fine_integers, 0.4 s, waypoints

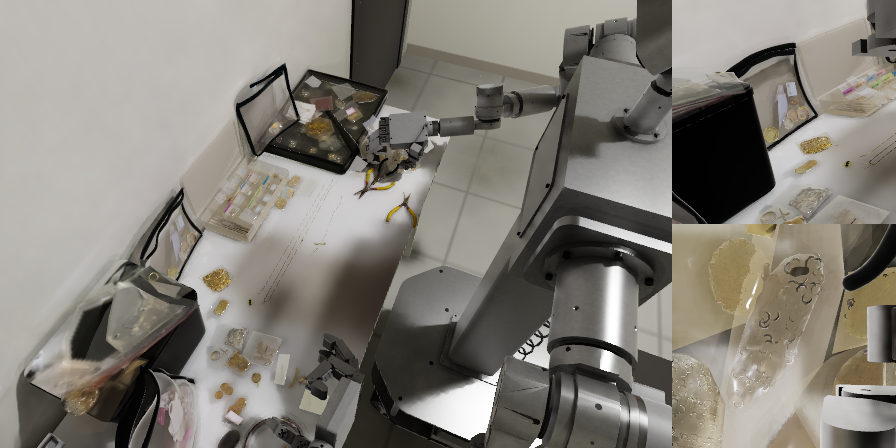R 412 -301 26, 6 -3 -100, -99 15 -6, 43, tips -58 -64 138, -75 -126 141, -40 -121 127, -6 -90 64. L 362 426 148, 94 -1 -35, 0 -100 2, 129, tips -62 47 147, -95 192 126, -74 219 119, -11 105 32. Camera 212 605 954, 23 -54 -81, -92 -39 0
41160,-30115,2613,-20269,23646,-927,4350,-5787,-6354,13844,-7473,-12583,14119,-3980,-12111,12710,-572,-9006,6354,36228,42596,14829,25703,91,17788,12900,-6163,4708,14664,-9453,19155,12617,-7361,21872,11920,-1105,10477,3231

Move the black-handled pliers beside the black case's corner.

41182,-30164,2744,-20234,23635,-933,7544,-5840,-5674,14257,-7620,-12844,14220,-4970,-14221,13867,-567,-9018,6397,36090,42427,14816,25705,94,17783,12900,-6163,4708,14664,-9470,19182,12608,-7361,21872,11920,-1105,10477,3231
